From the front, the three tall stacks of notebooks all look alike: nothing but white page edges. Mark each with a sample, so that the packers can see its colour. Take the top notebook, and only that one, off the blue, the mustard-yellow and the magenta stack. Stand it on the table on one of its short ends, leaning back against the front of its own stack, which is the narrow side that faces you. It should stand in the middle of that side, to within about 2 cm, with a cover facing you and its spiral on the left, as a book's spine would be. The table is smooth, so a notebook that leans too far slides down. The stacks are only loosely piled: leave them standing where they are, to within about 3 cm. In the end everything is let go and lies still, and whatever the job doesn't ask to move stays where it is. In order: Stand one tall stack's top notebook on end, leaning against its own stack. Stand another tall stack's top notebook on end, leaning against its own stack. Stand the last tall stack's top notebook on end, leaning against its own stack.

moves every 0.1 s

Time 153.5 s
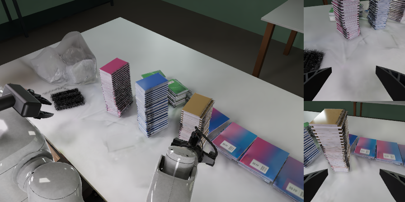C541 R538689407538557572588500453089e488643287 L374719491575558531538500408090e326703395

R500494510498500501500
R501488521496501502500
R501481531496500502500
R501480534495500503500
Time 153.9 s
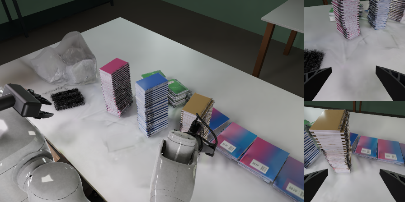C541 R539685414537564567588500452089e495646295 L374719491575558531538500408090e326703395

R501479534495501503500
R501479535496500502500
R501480535495500502500
R501482534495501503500
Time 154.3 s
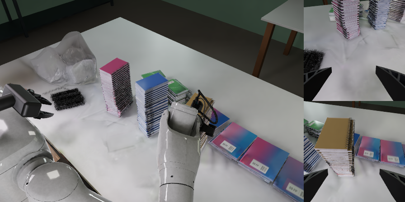C541 R539678427535571561587499451089e504647312 L374719491575558531538500408090e326703395

R500483536495500503500
R501485536495500503500
R500488535495501504500e508478544
R500492531495501503500e504474539
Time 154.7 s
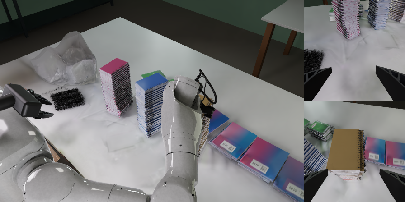C541 R539673441532577556587501450089e509643330 L374719491575558531538500408090e326703395

R503494525495501501500
R502497520495501502500
R501497516497501502500
R501497513498500501500e498483516
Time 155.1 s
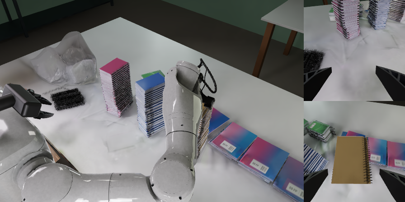C541 R539671449530580551586500449089e509637341 L374719491575558531538500408090e326703395

R501499510498500501500e497481512
R502499508
R501500507498501501500
R500499507
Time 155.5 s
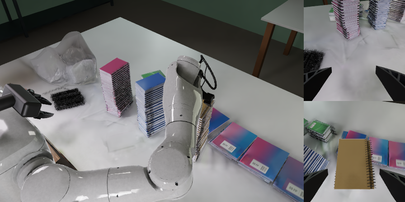C541 R540671452529582549586500448089e508632345 L374719491575558531538500408090e326703395

R501498507498500500500e496485509
R500499507e495482509
R502499504
hold
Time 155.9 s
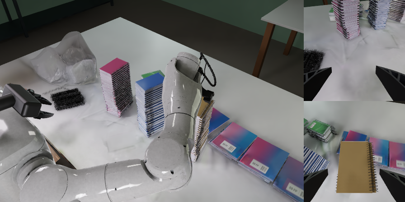C541 R540670454529583548586500449089e507628348 L374719491575558531538500408090e326703395

hold
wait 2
R502506503
R504512506
R505518508
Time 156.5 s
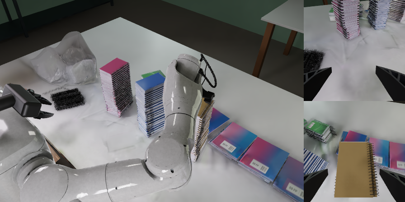C541 R541673456530583548586499448089e507629349 L374719491575558531538500408090e326703395

R505518508499501501500e497496509
R504516507e497492508
R505510504
R504509503
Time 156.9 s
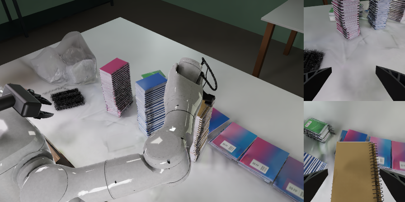C541 R543679458529583547585500448089e506628352 L374719491575558531538500408090e326703395

R502508503
R502508503e498493503
R502507503e497490503
R503504500
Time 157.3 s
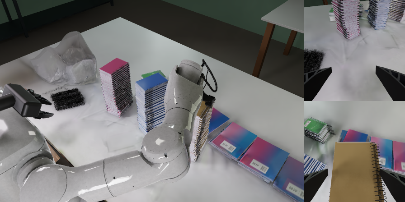C541 R543681460529583547585500448089e505627354 L374719491575558531538500408090e326703395

R501505500
R501505502
R501505502
R500504500e497490501
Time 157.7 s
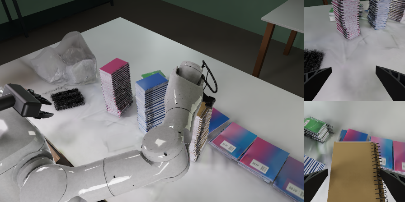C541 R544683460529583548585500448089e505627354 L374719491575558531538500408090e326703395

R500502500500500500495e497490500
R501500498499500499495
R499501500500500500494
R499500500500500500494
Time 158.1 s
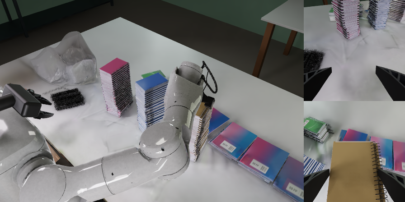C541 R544683460529583547585500448082e504624354 L374719491575558531538500408090e326703395

R499500500500500500494
R500500500500500500494
R500500500500500500494
R500500500500500500495
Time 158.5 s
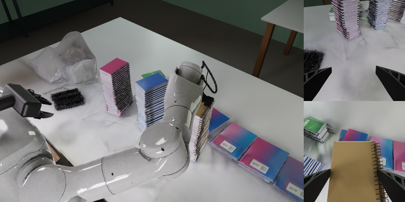C541 R544683460529583547585500448080e504624354 L374719491575558531538500408090e326703395

R500500500500500500495
R500500500500500500507
hold
hold
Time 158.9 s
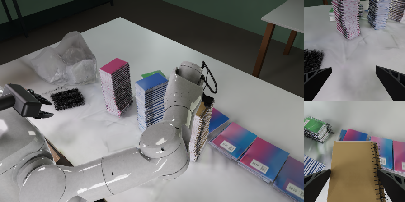C541 R544683460529583547585500448080e504624354 L374719491575558531538500408090e326703395

hold
R500496499
R499491499
R493483488501498498500
R486478477502495496500
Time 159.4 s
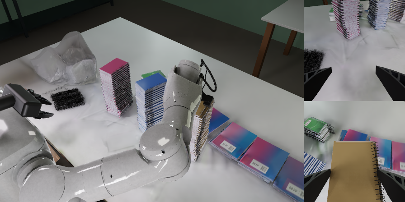C541 R542679457530582548586498450080e504622350 L374719491575558531538500408090e326703395

R483481471502494495500e500485458
R482486470501493494500e498487459
R481491468500492493500
R489495481501495496500
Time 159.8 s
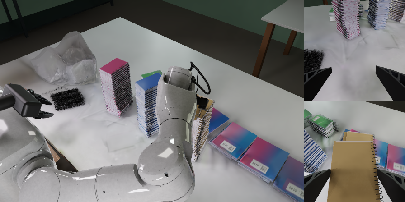C541 R535674446532579553590492458080e504619334 L374719491575558531538500408090e326703395

R488501481500493494500
R485506475500489490500
R486506479500491493500e496501472
R486508478499490492500e494501473
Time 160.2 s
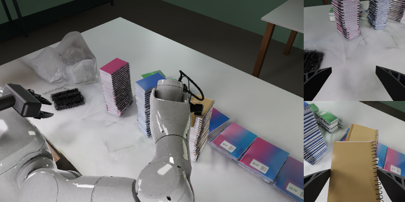C541 R530675438533575557594481470080e504621323 L374719491575558531538500408090e326703395

R485508474498487487500
R488509481499492493500
R488509483499492493500
R487511479498488488500
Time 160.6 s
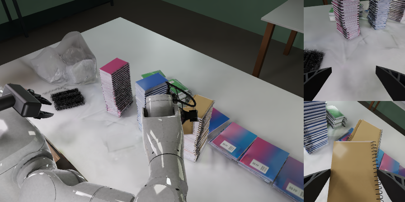C541 R525678430536571561593466485080e502625313 L374719491575558531538500408090e326703395

R487520481495486488500
R493522489494486489500e496502490
R497525495492486489500e499494500
R499527498491486488500
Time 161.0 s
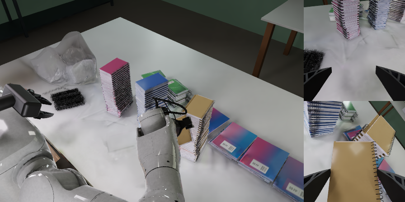C541 R523687426535570562586450508080e501627309 L374719491575558531538500408090e326703395

R499527499491486488500
R499527499491486489500
R500528499492486489500
R501528499492486488500
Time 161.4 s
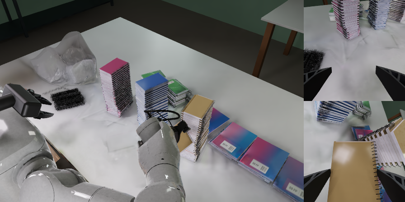C541 R522698426535571561572438531080e502624313 L374719491575558531538500408090e326703395

R501528499491486489500
R500527499491486489500
R502526499492486488500
R501527499492486489500
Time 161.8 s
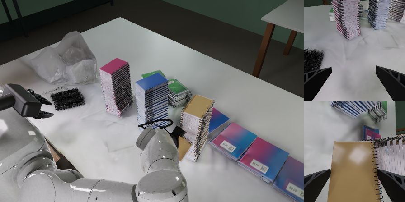C541 R522708426534572560552432552080e503621320 L374719491575558531538500408090e326703395

R502523500491486489500
R503519502492485488500
R504514503493485488500
R505512503492486489500
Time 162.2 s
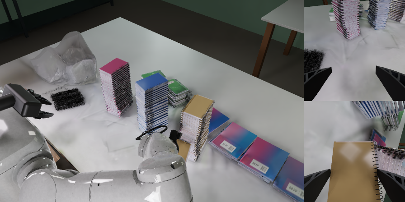C541 R523716427533573559528432568080e503618328 L374719491575558531538500408090e326703395

R505510504492485489500
R505510504493485488500
R506511503493485488500
R505510504493485489500
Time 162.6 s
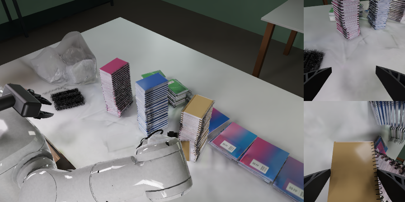C541 R524720429532574559500438578080e502614337 L374719491575558531538500408090e326703395

R506510504493485489500
R505510505493485488500
R505510505493485488500
R504510505493484489500
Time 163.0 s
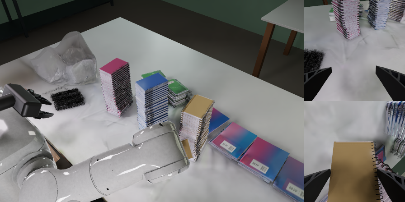C541 R526724431531575559473448581080e501612345 L374719491575558531538500408090e326703395

R505510504494484489500
R505510504494485488500
R505510504493485488500
R505509505493484489500
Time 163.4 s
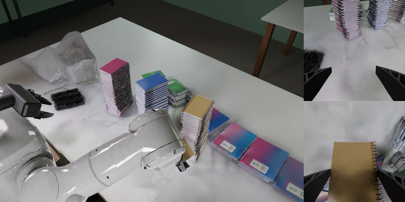C541 R527728432530576558447462576080e499612354 L374719491575558531538500408090e326703395

R505510505494484489500
R504510505494485489500
R503506503496491493500
R503504503498493494500
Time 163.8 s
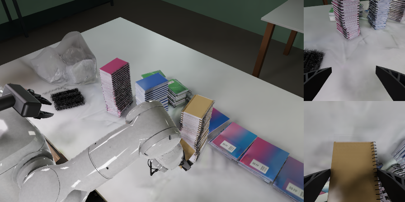C541 R528731434529576558430475567080e497612361 L374719491575558531538500408090e326703395

R503505503497491494500
R502506504496490493500
R502503504498493495500
R502504503498493495500
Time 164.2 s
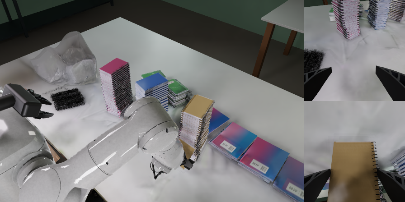C541 R529733434528577558421484560080e496613365 L374719491575558531538500408090e326703395

R503505503497491494500
R502503503498494496500
R502500502
hold
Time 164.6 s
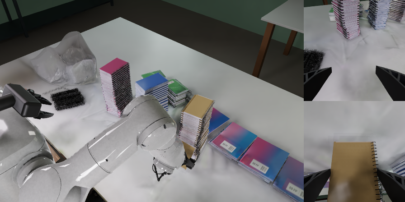C541 R530734435528577558417489555080e495614368 L374719491575558531538500408090e326703395

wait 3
R503503505499499497500
R505506509498498495500
R505507511498498495500
R505506511498499496500
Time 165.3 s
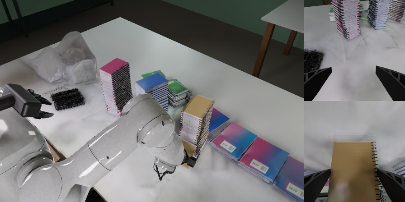C541 R532737438531576556416495553080e494616371 L374719491575558531538500408090e326703395

R504505509498499497500
R502504507499499498500
R502504505499500498500
R501502504
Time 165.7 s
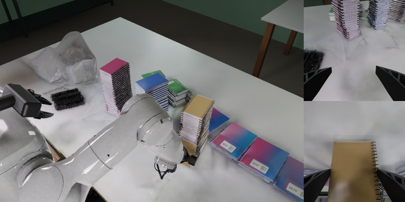C541 R533738440533576555415499553080e493618374 L374719491575558531538500408090e326703395

R501502504
R502504504499500499500
R501504504
R500502503500499500514
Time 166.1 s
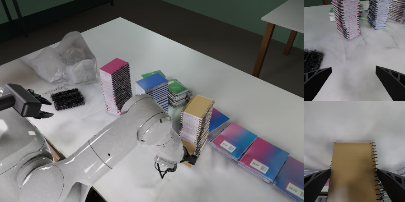C541 R534740441534577555415500552081e493619376 L374719491575558531538500408090e326703395

R500500501500500500510
R500500500500500500507
hold
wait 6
R496497495501502502500
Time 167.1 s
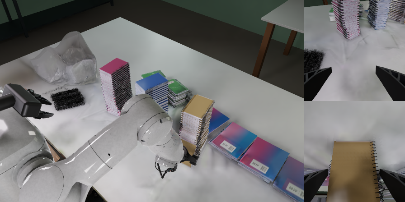C541 R534739441534577555415500553089e493619375 L374719491575558531538500408090e326703395

R493494490502503503500
R488488485504507506500
R484484481506510509500
R483483489507512511500
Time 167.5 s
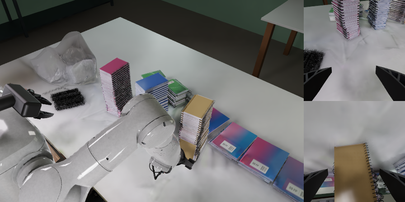C541 R529735435532576556422488561089e495614369 L374719491575558531538500408090e326703395

R483485498507514512500
R483486504507514512500
R483487505507514512500
R484486505507514511500
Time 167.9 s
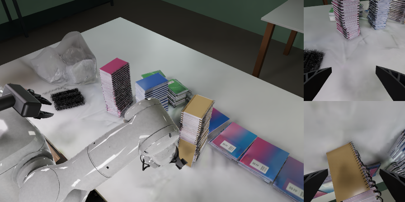C541 R522729436531576557440469574089e497611361 L374719491575558531538500408090e326703395

R484486505507514511500
R484486505507514512500
R485486505507514512500
R485486505507514512500
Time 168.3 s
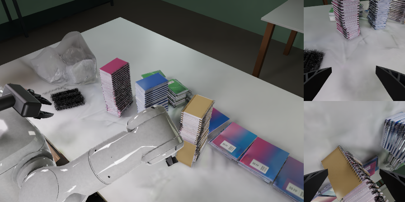C541 R516724438530576558463453580089e499611354 L374719491575558531538500408090e326703395

R484486505507514512500
R484486505507514512500
R484486505507514512500
R484486505507514512500
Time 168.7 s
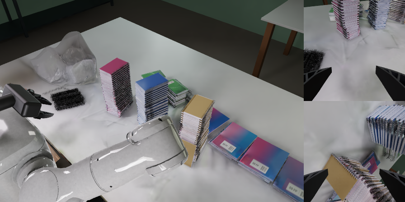C541 R510718440530575559489441580089e501612348 L374719491575558531538500408090e326703395

R484486505507514512500
R484486505506514512500
R484486506507514512500
R485483509507514512500
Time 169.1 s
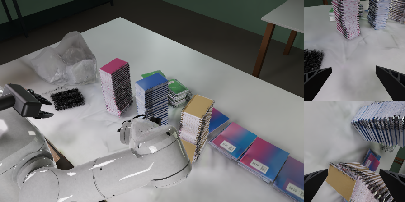C541 R504712442529574560517434574089e503616344 L374719491575558531538500408090e326703395

R486481510506514511500
R487476514506514510500
R487476516506515511500
R488475517507515511500
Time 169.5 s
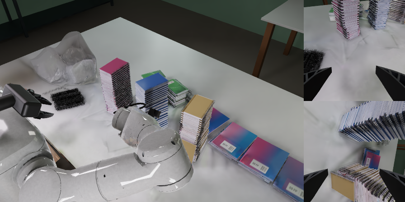C541 R499703447531574559542433561089e504619344 L374719491575558531538500408090e326703395

R489474518507515510500
R489474517506515510500
R488474518506515511500e498498514
R488475518507515511500e496494515
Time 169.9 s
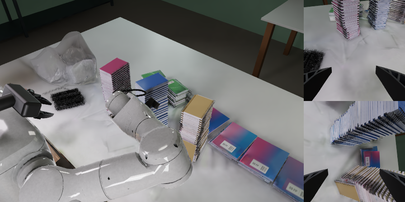C541 R495693453533574558565437543089e505621348 L374719491575558531538500408090e326703395

R490473517507515509500
R489475516506515509500
R488475517507514510500
R488475518507514510500e488479517
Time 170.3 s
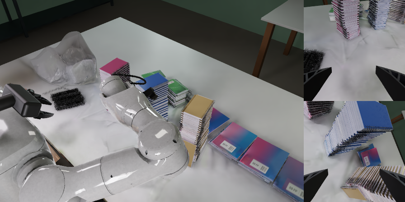C541 R491683459535574558581445521089e503621354 L374719491575558531538500408090e326703395

R489475517507515510500e483469517
R493475517506515508500
R493479517506515509500
R495485521505516509500
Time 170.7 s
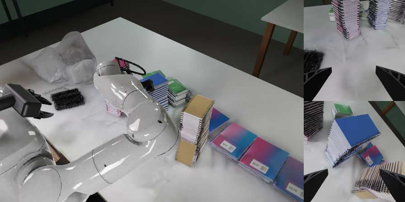C541 R488675466538574556590457497089e497612361 L374719491575558531538500408090e326703395

R497490524504516509500e480485526
R499495526503516509500e479488528
R504497525502517508500
R503500525502518509500
